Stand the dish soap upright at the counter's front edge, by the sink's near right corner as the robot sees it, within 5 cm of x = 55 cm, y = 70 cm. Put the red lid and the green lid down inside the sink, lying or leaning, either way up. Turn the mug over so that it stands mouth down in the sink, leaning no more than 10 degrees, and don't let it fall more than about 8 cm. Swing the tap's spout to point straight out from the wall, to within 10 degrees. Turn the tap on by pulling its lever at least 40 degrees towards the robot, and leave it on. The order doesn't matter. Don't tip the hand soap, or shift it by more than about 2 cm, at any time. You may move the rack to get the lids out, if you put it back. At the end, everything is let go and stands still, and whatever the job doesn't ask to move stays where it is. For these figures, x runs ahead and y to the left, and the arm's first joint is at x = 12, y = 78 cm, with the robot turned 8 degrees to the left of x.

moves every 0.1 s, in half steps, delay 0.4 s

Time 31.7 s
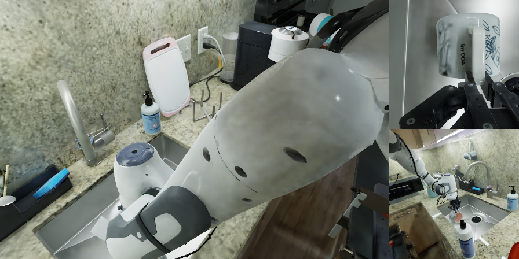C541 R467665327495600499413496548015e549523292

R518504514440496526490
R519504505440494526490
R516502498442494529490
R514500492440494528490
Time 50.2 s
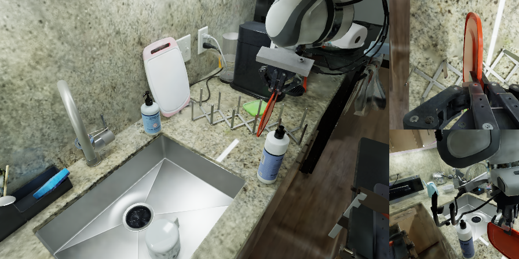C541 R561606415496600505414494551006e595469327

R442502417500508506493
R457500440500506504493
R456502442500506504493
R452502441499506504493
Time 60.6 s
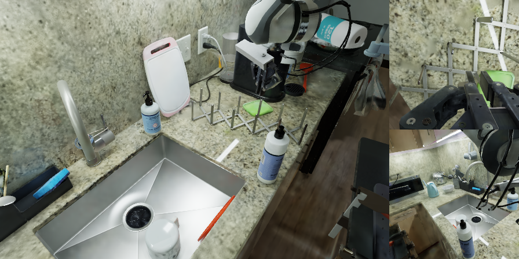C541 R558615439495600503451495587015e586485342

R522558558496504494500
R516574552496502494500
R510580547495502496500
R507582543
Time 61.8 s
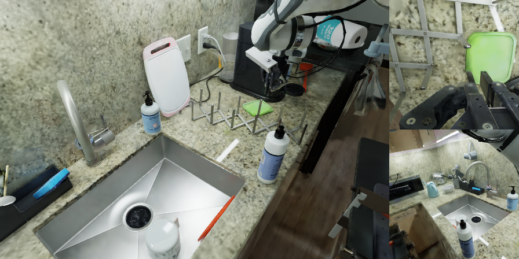C541 R572631460499600502458498591015e587505358

R494536509
R494536509
R493532508
R492528503
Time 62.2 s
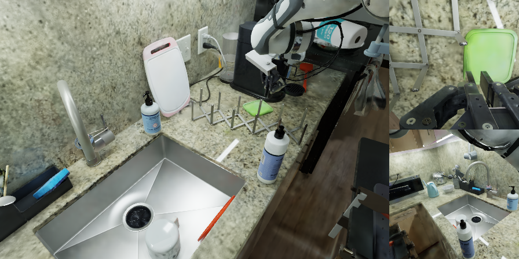C541 R573634462500600502459498591015e588508360

R491524501
R490520498
R490518498
R490518498
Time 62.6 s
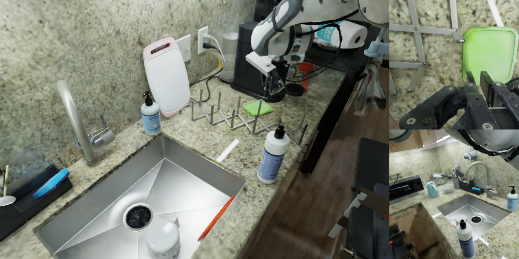C541 R574636464499600501459498591015e588511361

R494518500
R497514501
R499508502
hold
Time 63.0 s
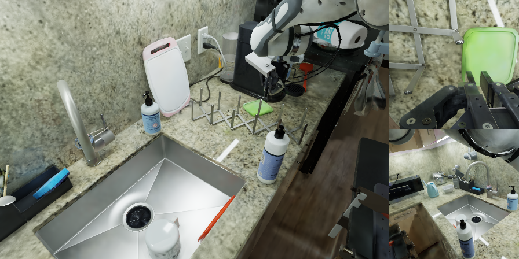C541 R573637464499600501459499591015e588512362

hold
R500496500
R501496498
R501496496
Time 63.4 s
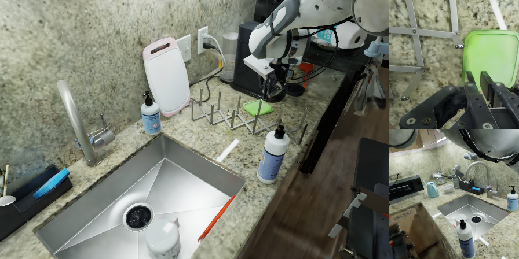C541 R573640464500600499458500591015e588514362

R501498496
R501498496
R501498496
R501498496
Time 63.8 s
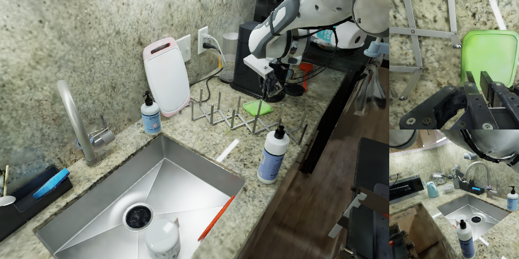C541 R572640464499600499458500591015e588515362

R501498496
R501498496
R501498496
R501498496
R501498496
R501498496
R501498496
R501496496
R501496498
R501496498
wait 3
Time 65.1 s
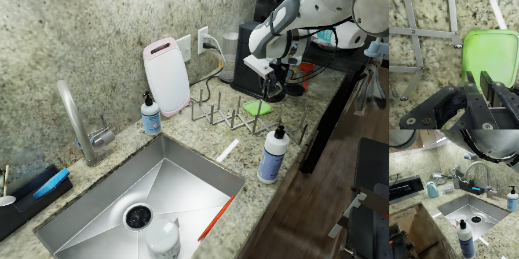C541 R573640464499600499459500591015e588515362

hold
hold
hold
hold
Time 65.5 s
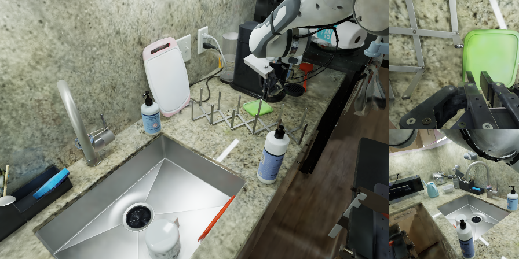C541 R573639464499600499459501591015e589514362

R499528502503500499516
R497550501503498499516
R499556504503498499513
R498566510
R500564515
R498560521
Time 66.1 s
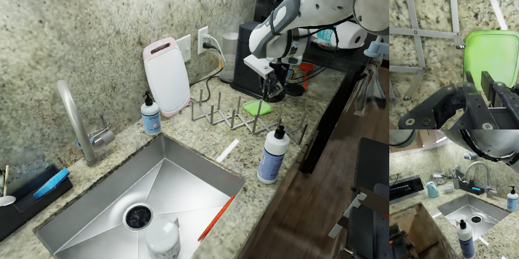C541 R572640463500600499458501591022e588514362

R497554525
R496542526
R496538526
R496534526
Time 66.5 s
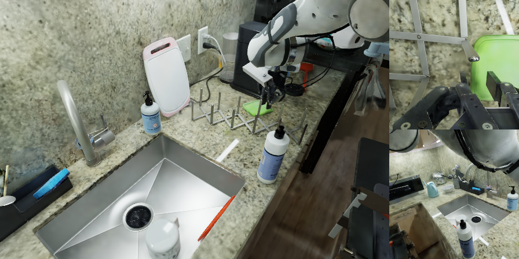C541 R573646460501600498458502591031e588517363

R496534526
R496536526
R497538525
R495536524
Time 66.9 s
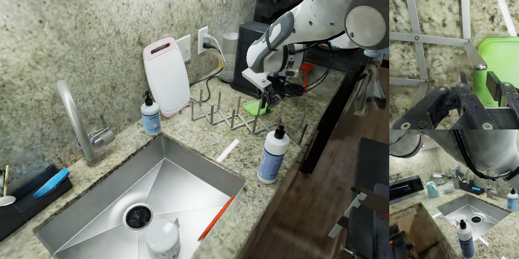C541 R573651460501600498457503590031e588521363

R495530524
R495524524
R495520524
R495518524
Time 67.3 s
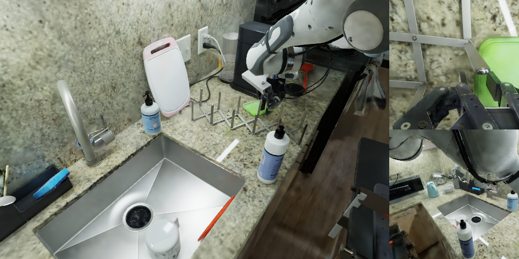C541 R573653460502600498457503590031e588522364

R494516521
R494512515
R494508509
R497504503
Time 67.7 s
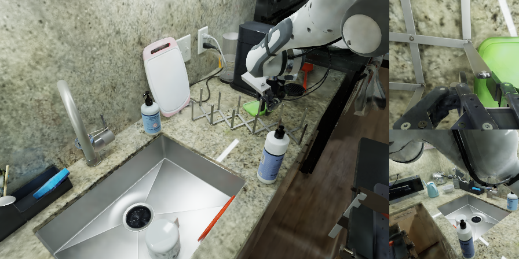C541 R573655461501600498457502590031e588524364

R499504497
R501504496
R502504494
R502504494
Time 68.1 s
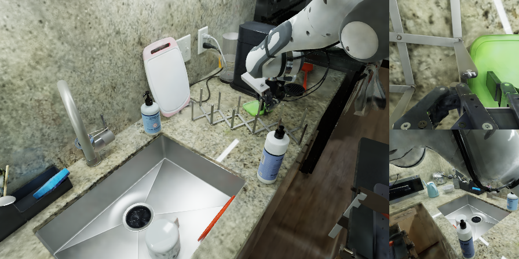C541 R572656464500600500458500591031e589527365

R502504494498498499468
R502504494498498499468
R502504494498498499471
R503504493498498499481
R503506493498498499490
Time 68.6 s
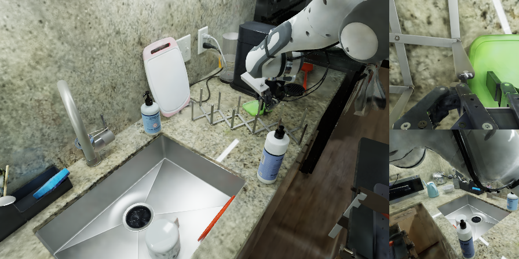C541 R572656464500600500458500591030e589527365

R503506493498498499493
R505504493498498499493
R505504493498498499493
R505504493
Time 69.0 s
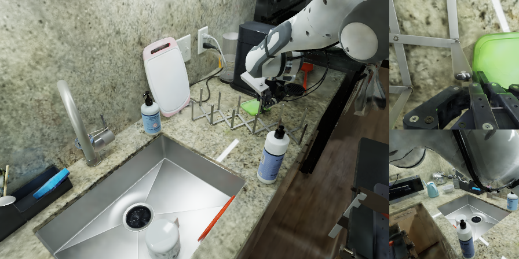C541 R572656464500600501458499591006e589527365

R505504493
R505504493
R505504493
R505472493
R505438493
R505406493
R507374492
R510352491
R514342486
R514344475494498498494
R512350468493496497494
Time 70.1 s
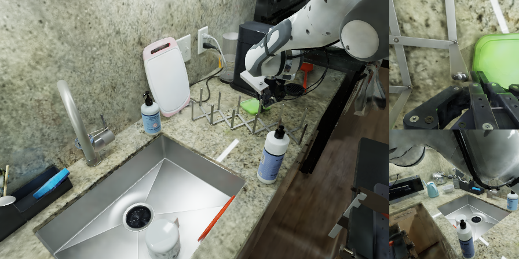C541 R571653465499600501458499591006e588525365

R496372451493492497494
R480390436494490498494
R463422419494484498494
R450446408495480496494
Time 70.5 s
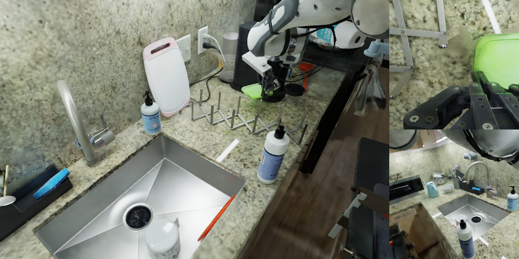C541 R571635467499600503458497591006e588514362

R445462403495478496494
R447468406497478497494
R447470411501478498494
R447470415501478498494
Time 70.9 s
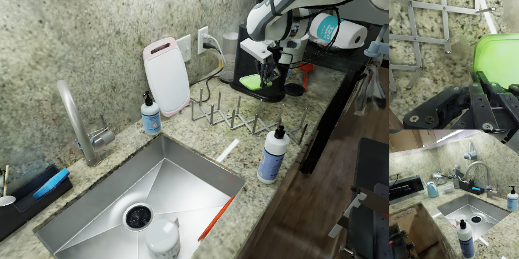C541 R565624463498600502455498589006e587505357

R466468433500482500494
R463466434500480500494
R462466433502480501494
R452466425502478501494
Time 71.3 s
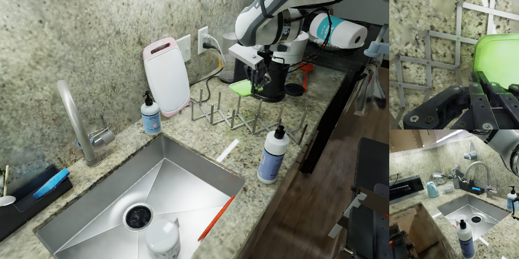C541 R554624451499600500447500585006e582500351

R465466437502482501494
R460468433502482501494
R458468432500480500494
R452470425500478500494
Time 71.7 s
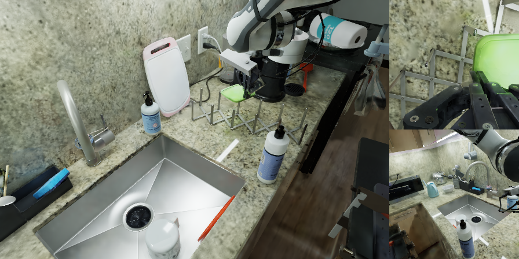C541 R546624443499600500441499581006e579497347

R466468439502482501494
R462468438502482501494
R461468435502480501494
R451468427502478501494
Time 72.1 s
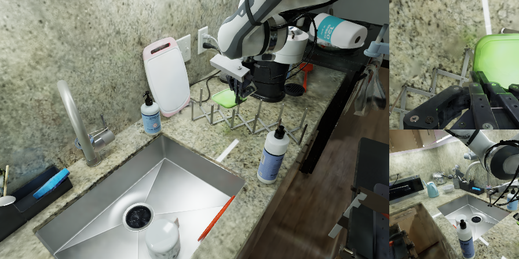C541 R537624435499600500435499576006e577495343

R465468441502482501494
R462470438502480501494e509460471
R460470437500480500494
R452470430500480500494
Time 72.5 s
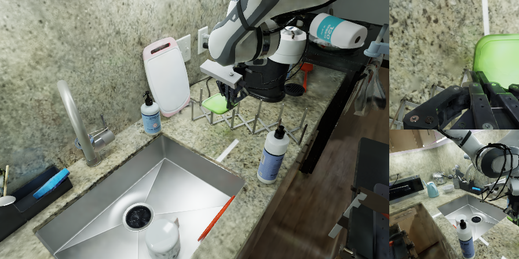C541 R529625427498600501430498571006e575494339

R466468444502484501494
R462468442502484501494
R460470437503484499494
R452470432503482499494
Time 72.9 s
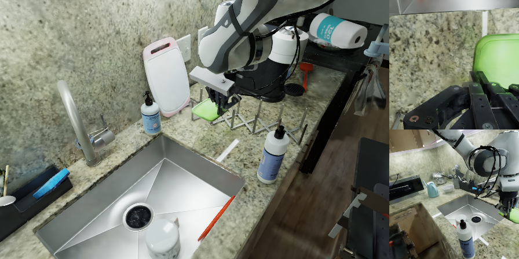C541 R520625419498600500424498565006e573493336

R464470445503486499494
R462476444503486499494
R460482443503484499494
R456486442502482501494
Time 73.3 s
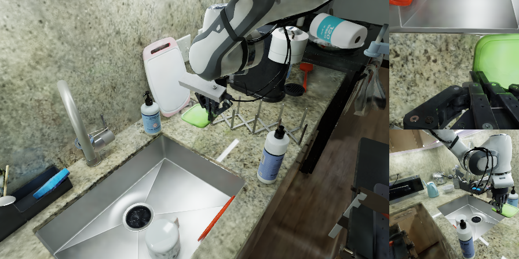C541 R512625411497600500419498558006e571492333

R452502442504480501494
R451516444504478500494
R461522457504480500494
R466540467504478500494
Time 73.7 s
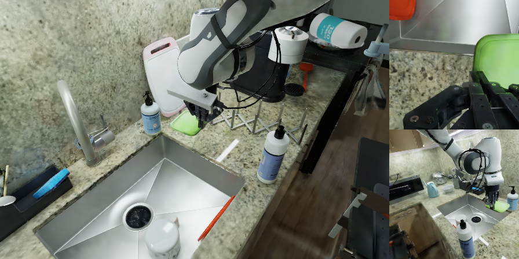C541 R504625402497600500415498552006e569493329

R466552476504476500494
R470552484504478500494
R472562489504478500494
R474568494504478500494
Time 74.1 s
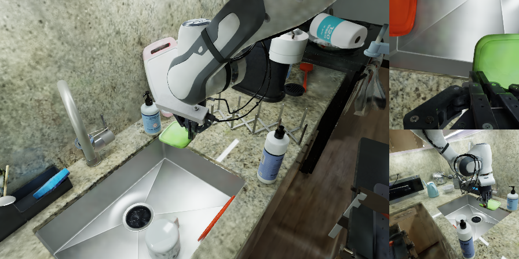C541 R496629393496600499411497545006e566495327

R475576497504476500494
R480552503504480501494
R481554505504482501494
R479558505504480501494
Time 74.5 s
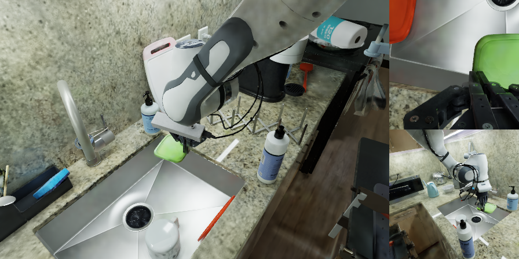C541 R492640388496600499407497538006e563501327

R478568502504478501494
R481552505502482501494
R479558505502482501494
R476562506503480503494
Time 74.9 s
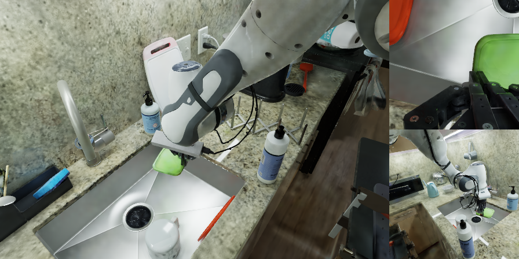C541 R491652386496600500405497531006e560510329

R474570505503478503494
R478554506503482503494
R480560507504484501494
R479564509504484501494
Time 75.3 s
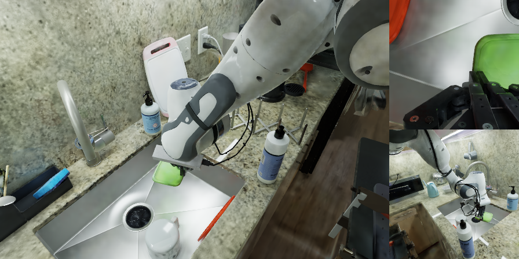C541 R489663384496600499403497525006e558519330

R477568508504484501494
R479554511503486503494
R480550514503488503494
R481542516503490503494
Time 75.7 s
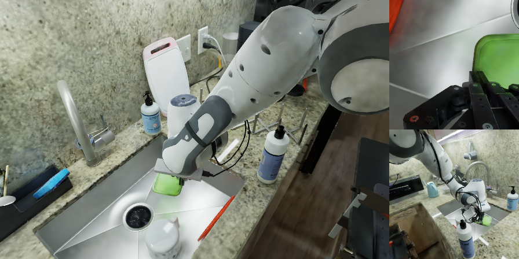C541 R488674382496600499402496519006e557529331

R481534516503492503494
R483528515504492501494
R484520513504492501494
R484514513502492501494
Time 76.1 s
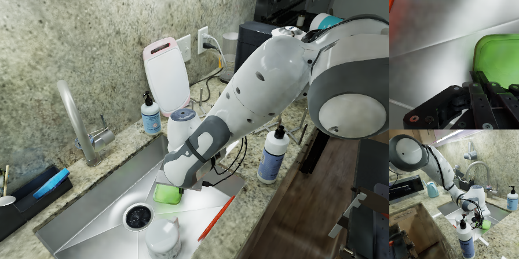C541 R488684382496600499401496516006e557539332

R484508513502492501494
R486506514502492501494
R487506510502492501494
R490506509503492499494
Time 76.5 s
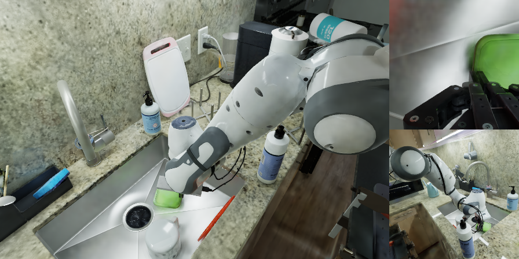C541 R487691382495600499401495516006e558546332

R490500509501492498494
R490494509501494498494
R493494506501494498494
R496494505501494498494
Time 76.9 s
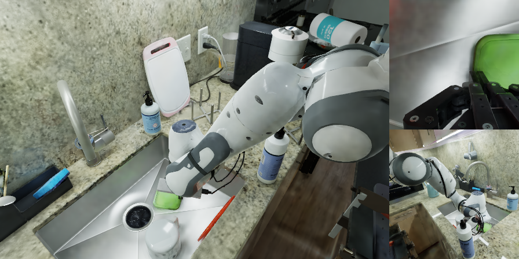C541 R487694382494600500401494515006e558550332

R499494504500494496494
R499494504500494496494
R499494504499494497494
R499494504
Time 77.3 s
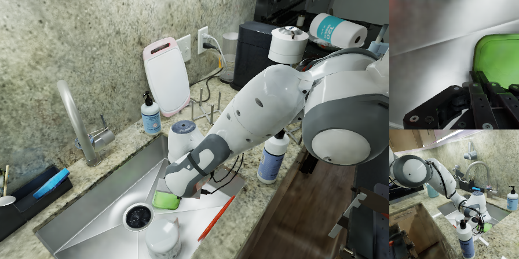C541 R485694383494600500401494515006e559551332

R499494502
R498494499
R498496499
R499496497
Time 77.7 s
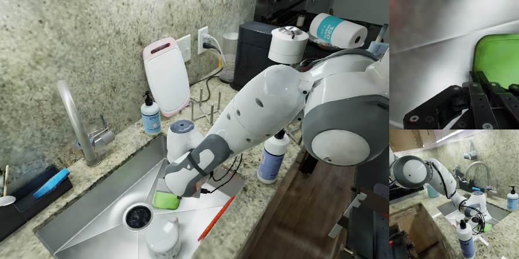C541 R485694383495600500401495513006e559552332

hold
hold
hold
hold
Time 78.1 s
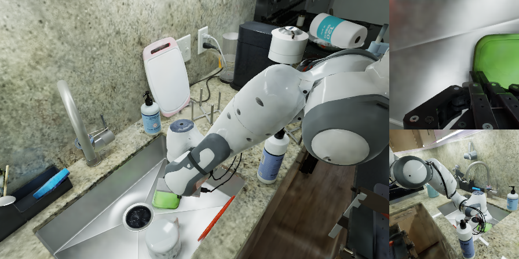C541 R485694384495600500401495512006e559552333

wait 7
R500498500500502500540
R503498499500502500540
R503498499500502500540
R503500499500502500533
R503500499500500500524
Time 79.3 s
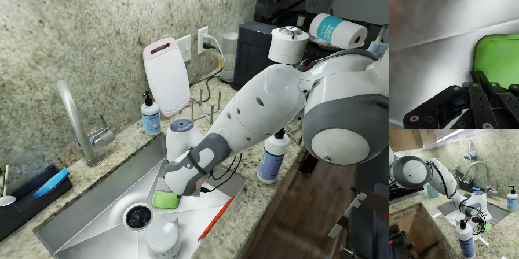C541 R485694384495600500401495512006e559552333

R501500498500500500515
R500500500500500500506
hold
hold
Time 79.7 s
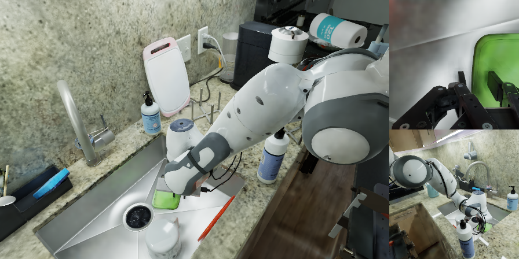C541 R485694384495600500401495512039e559551333

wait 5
R498456493501494498500
R498414489502486494500
R495382479502478494500
R496366471501470492500
R503372465503464493500
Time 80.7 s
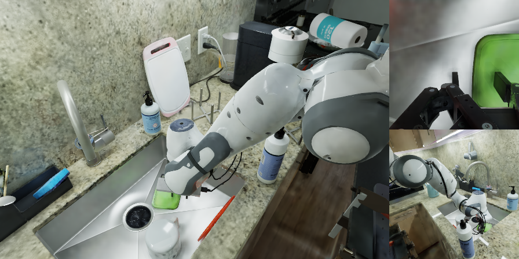C541 R485693383495600500401495512050e559550333

R511388461503460493500
R512410458501454496500
R509426456503450499500
R503438458504446501500
